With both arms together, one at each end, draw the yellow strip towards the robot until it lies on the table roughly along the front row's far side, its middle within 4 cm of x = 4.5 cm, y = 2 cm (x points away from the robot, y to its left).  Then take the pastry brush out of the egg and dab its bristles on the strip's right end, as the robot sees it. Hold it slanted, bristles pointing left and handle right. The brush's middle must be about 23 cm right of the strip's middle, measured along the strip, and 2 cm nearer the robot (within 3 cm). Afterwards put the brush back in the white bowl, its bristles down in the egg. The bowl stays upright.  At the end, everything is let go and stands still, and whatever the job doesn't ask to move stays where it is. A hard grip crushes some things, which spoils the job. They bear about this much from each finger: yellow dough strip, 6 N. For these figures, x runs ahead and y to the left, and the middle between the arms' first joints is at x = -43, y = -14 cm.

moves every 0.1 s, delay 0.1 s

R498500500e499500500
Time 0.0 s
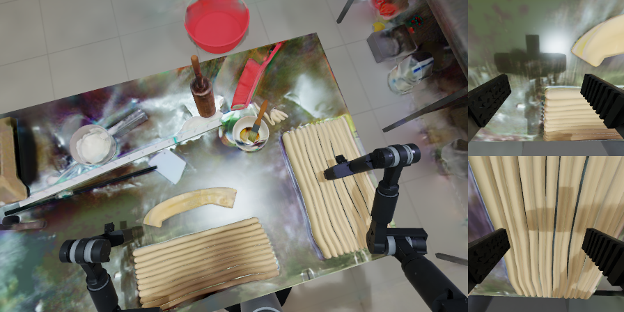C579 R603739279498600499596503527080e629719217 L399740221500600500597500526080e414720155

R495500504501503500500e497499502 L499501497
R489502506500506501500e493498502 L498502497
R483504507499507502500e489497503 L499502499
R477505508499509502500e486497504 L499501499
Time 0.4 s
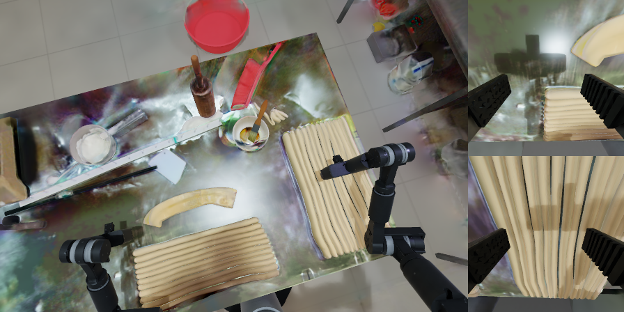C579 R599741279497600497598504522080e627719217 L399740221500600500597500526080e414720155

R471506508499511502500e483496504 L499501498
R465507507498512502500e479495504
R460508507498513501500e476494505
R456508506498514501500e475492505
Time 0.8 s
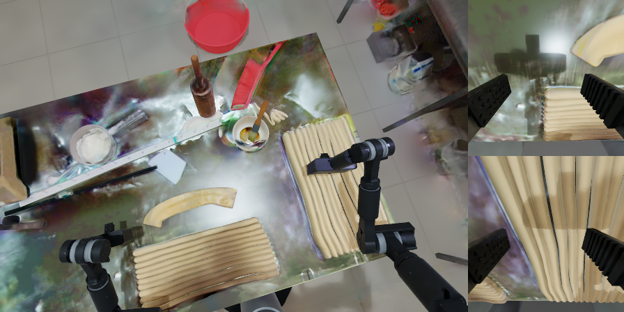C579 R586745281494600494600506504080e619717218 L399740221500600500597500526080e414720155

R452507504498515501500e474491505
R449507503498516501500e472490504
R447506501498516500500e470489504
R446505499498516499500e470487504
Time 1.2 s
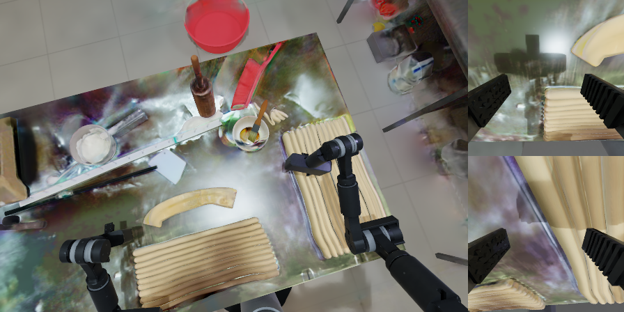C579 R565749281492599491597506478080e608714219 L399740221500600500597500526080e414720155

R445505497498516499500e470486504
R445504495499515499500e470485502
R446503493500515498500e470485502
R448502492500515498500e471484501
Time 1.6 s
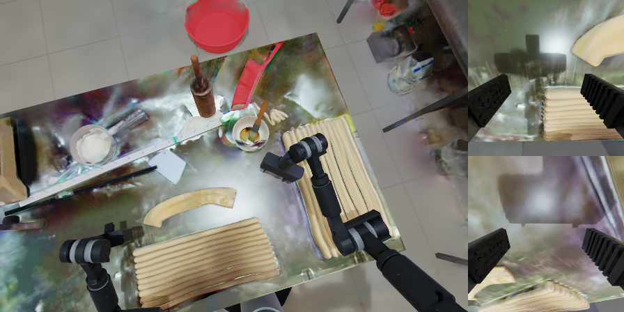C579 R542753279493599490589502454080e595708220 L399740221500600500597500526080e414720155

R450501491501514498500e472483501
R453500490502514497500e474483500
R457499489502513497500e475483500
R461499490502512498500e477484499
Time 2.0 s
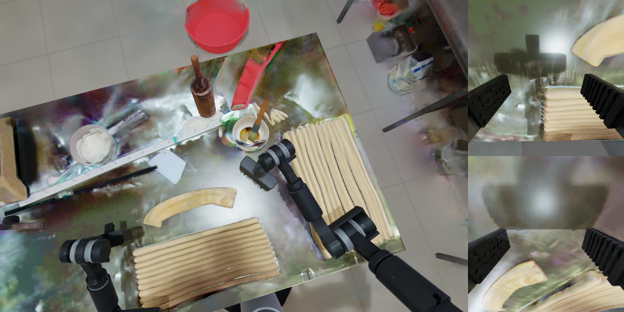C579 R522755273496600492575498434080e584702220 L399740221500600500597500526080e414720155

R465499491503511498500e480485499
R469498491503510498500e482486499
R474498492503509499500e484488498
R478498494503508499500e487490498
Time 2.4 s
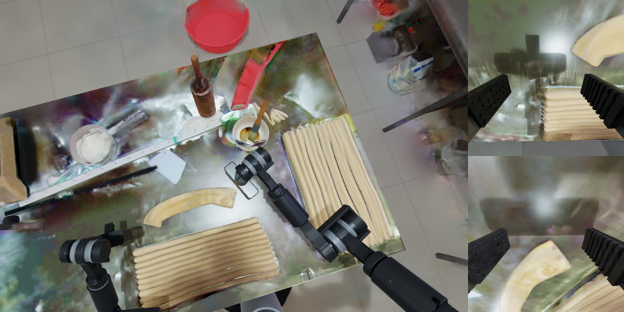C579 R508755268499600496563497422080e576696219 L399740221500600500597500526080e414720155

R483498496502506499500e489491499
R488497499502504500500e493493500
R493498501502502500500e497496500
R497498502e499498501
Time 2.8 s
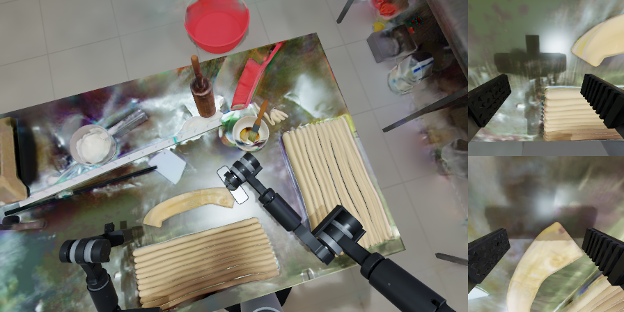C579 R502755266500600498556498418080e572693218 L399740221500600500597500526080e414720155

R499498503
R500498504
R500498504
R500499504
R500499503
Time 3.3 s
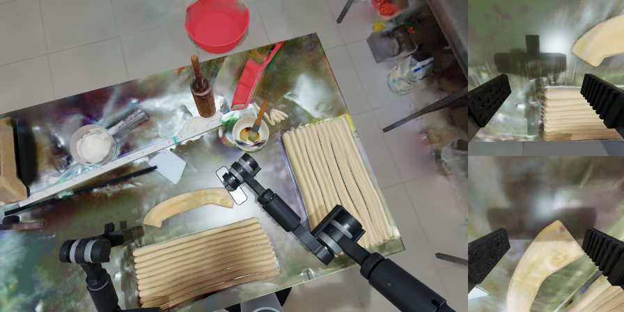C579 R502755266501600499557499418080e571693218 L399740221500600500597500526080e414720155

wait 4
Le500500500
L501501502500496500500e502500501
L502502504500492500500e503500502
L503503505500489500500e505500502
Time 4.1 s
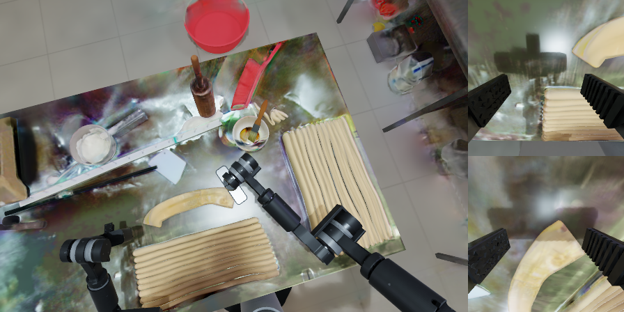C579 R502755266500600499556499417080e571693218 L399740221500600499595501530080e415720155

L504504506501486500500e507500503
L504505507501483500500e508500503
L505506508500481499500e508499504
L507507509500479499500e509499505
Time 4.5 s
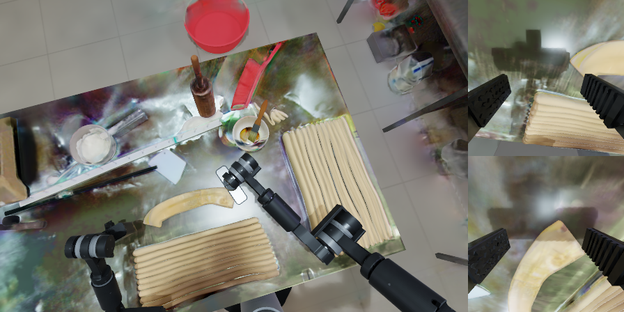C579 R502755266500600499556499417080e571693218 L400743223500600499585500552080e418720156

L507507510500477500500e511499505
L508507510500477500500e512499505
L508508510500476500500e512499505
L509508511500475500500e512499505
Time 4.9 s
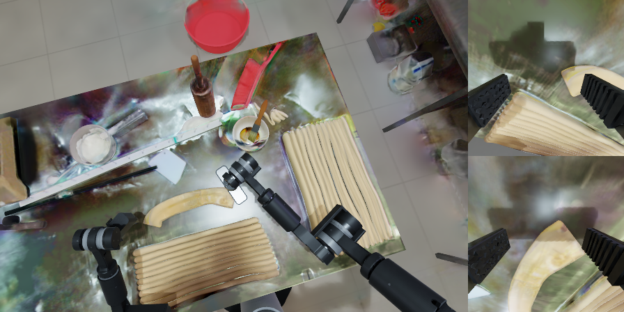C579 R502755266500600499556499417080e571693218 L403746228500600499556500583080e423720159

L509508511501475499500e513499505
L509508510501475499500e513499505
L510508509500475500500e512498505
L510507509500477500500e511498505
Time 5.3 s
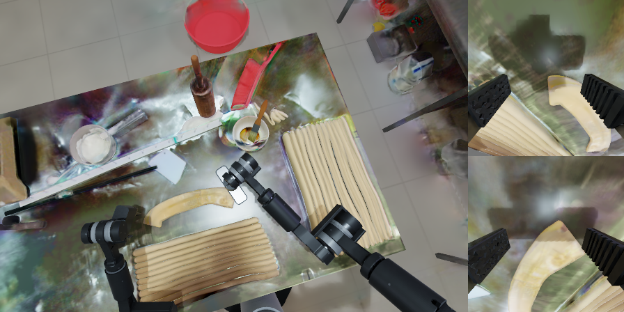C579 R502755266500600499556499417080e571693218 L406749232501600500524500597080e427719160

L509507509500479500500e511497505
L508506509500480500500e510497505
L508506508500481499500e509497505
L507505506500484500500e509498504
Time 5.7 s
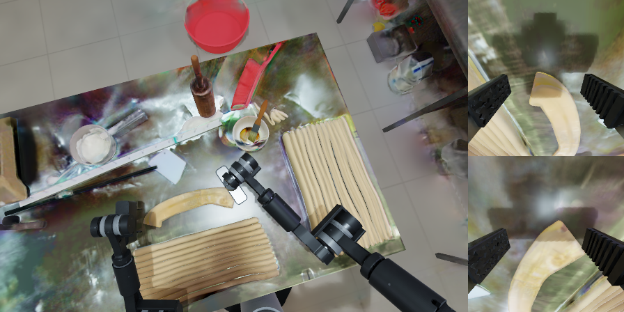C579 R502755266500600499556499417080e571693218 L409752235501600500490500599080e432719162

L506504505500486500500e508498503
L506503505500489500500e506498503
L504502503500493500500e504499502
L503501502500496500500e502499501
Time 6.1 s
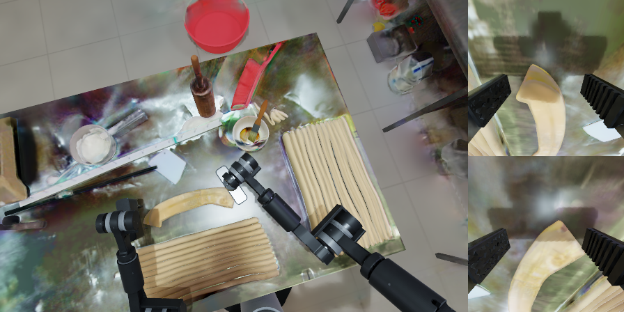C579 R502755266500600499556499417080e571693218 L411754237500600500470500596080e434718163

Le500499501
hold
hold
hold
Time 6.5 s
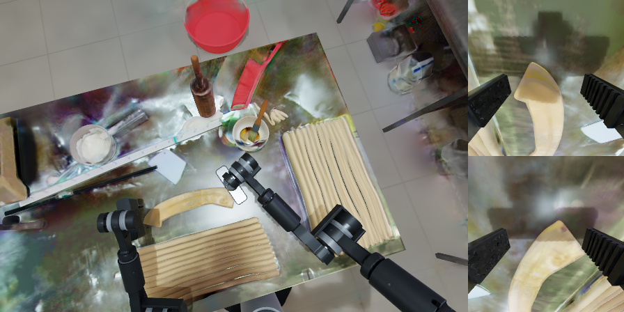C579 R502755266500600499556499417080e572693218 L412754237500600500468500595080e434718163

hold
R501503499 L500504499
R502506497500501500500 L501507497
R502506497 L501506497e487505493
R502507498e508502506 L501506497e482505492
R502507498500501500500e509500508 L497507497
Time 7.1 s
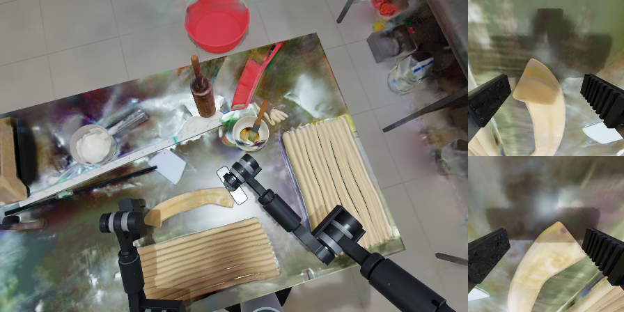C579 R502757265500600499555499417080e572694218 L413756237501600501467500595080e433719161

R504506501 L499507497
R502504500 L500505498
R501504499 L500504498e486502495
R501504499 L500504499e483502495
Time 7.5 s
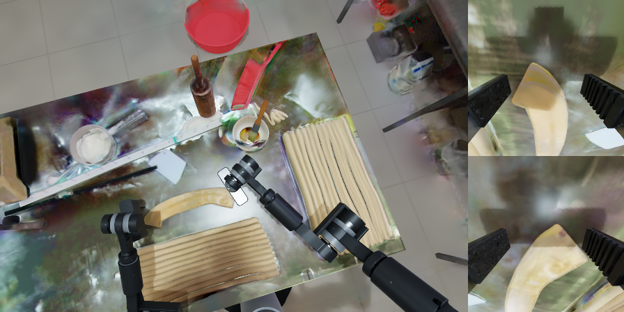C579 R503759265500600500555500416080e575694220 L413758237501600501468500595080e430720160

R500504499e505498507 L496505498
R500504500e506497508 L498504499
R503503503 L500503499
R501502501 L500503499e490501497
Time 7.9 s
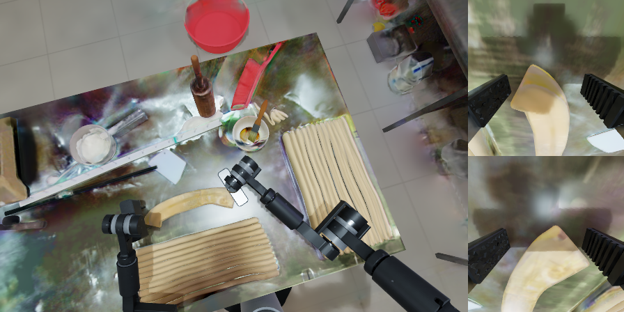C579 R503761265500600499555499416080e576694221 L413760236500600501468499595080e426721158

L500502500e487500497
R500502499500501500487 L498502499500501500486
R501502498500501500487e505498505 L499502498500501500486
R501502498500500500496e506498507 L500502498500500500495
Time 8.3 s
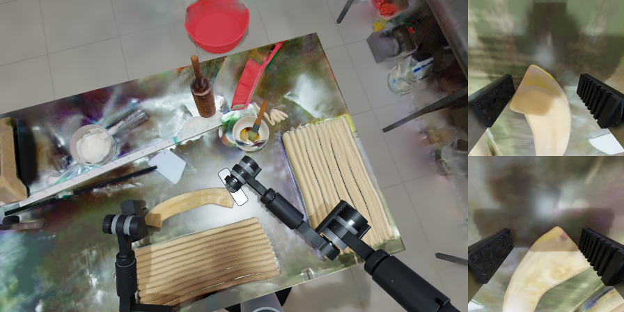C579 R503761264500600499554499416071e576694221 L413761236501600501468500595070e423721157

R503502502 L501502498
R501502500 L500502498
R501502499 L500502498e491500498
R501502498 L501502499e490500498
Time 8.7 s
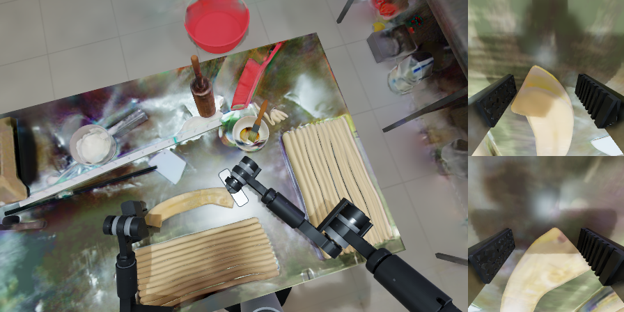C579 R503762264500600500554500416069e578694223 L413762236501600501468500595067e423722156

R501502498 L498502498
R501502499e504498505 L500503498
R501502499e505497506 L500502498
R502501501 L500502498
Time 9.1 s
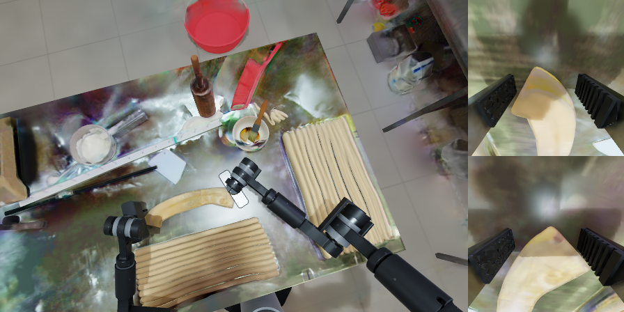C579 R503763263500600499554499416069e579694223 L413763235501600501468500595067e421722155

hold
hold
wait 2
R500501500500500500495 L500500500500500500495
R500501500500500500495 L500501500500500500495
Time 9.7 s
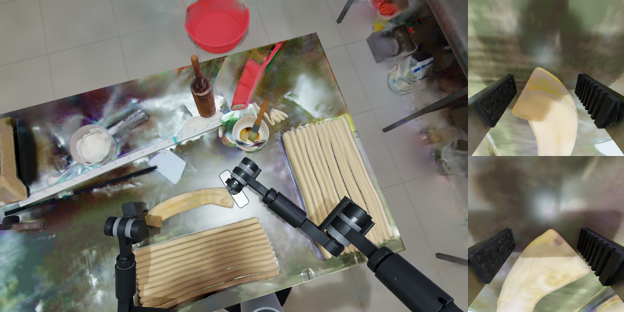C579 R504763263500600500554500416068e580694224 L413763235501600501468500595066e421722155

R500500499500500500495 L500501500500500500495
R500500500500500500495 L500500500499500500495
R500501500500500500495 L500500500500500500495
R500500500500500500495 L500501500500500500495
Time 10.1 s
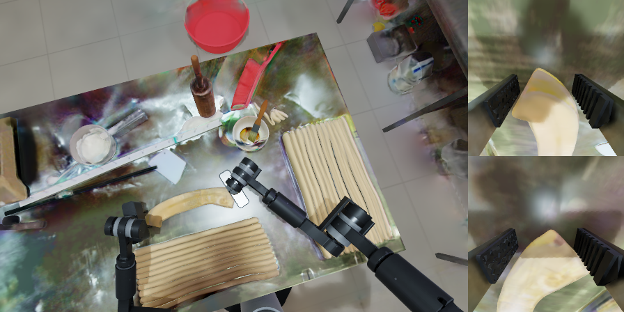C579 R504763263500600500554500416061e580694224 L413763235501600500468500595059e421722155

R500500500500500500495 L500501500500500500495
R500500500500500500495 L500500501500500500495
R500500500500500500495 L500500500500500500495
R500500500500500500495 L500500500500500500495
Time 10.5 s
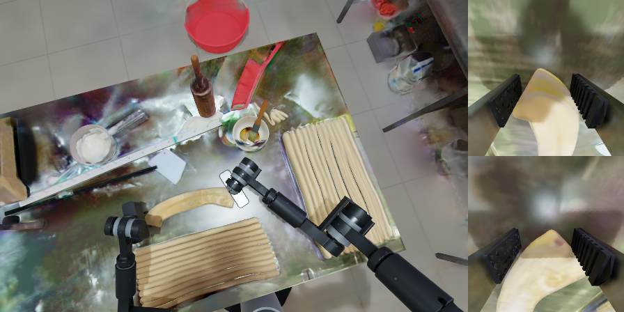C579 R504763263500600500554500416055e580694224 L413763235501600500468500595055e421722155

R500500500500500500495 L501500500500500500495
R500500500500500500495 L500499501500500500509
R500500500500500500495
R500500500500500500495
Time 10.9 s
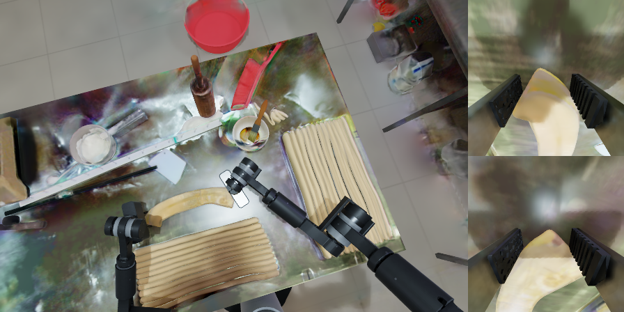C579 R504763263500600500554499416051e580694224 L413763235501600500468500595054e421722155

R500500500500500500495
R501500498500500500509 L501500498
R502500496 L501501496
R502501493 L502501495
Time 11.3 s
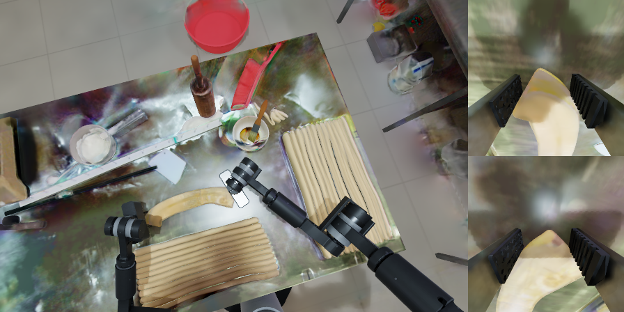C579 R504763263500600500554500416050e580694224 L413763235501600501468500595054e421722154

R503501491 L503501493
R504501489e510505502 L504501491e496504491
R505501488500501500500e511506502 L504500489500501500500e496504490
R505501494 L501500493
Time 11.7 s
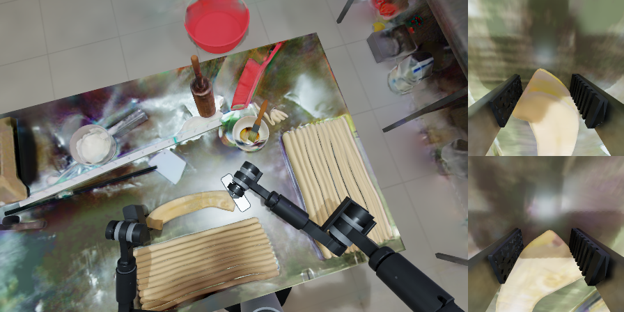C579 R505763259500600500553500415050e583697223 L414763231501600501468499595054e421724152

R503501492 L503501493
R505500488 L504500490
R504501491 L503501493
R503501494 L502501495500501500500
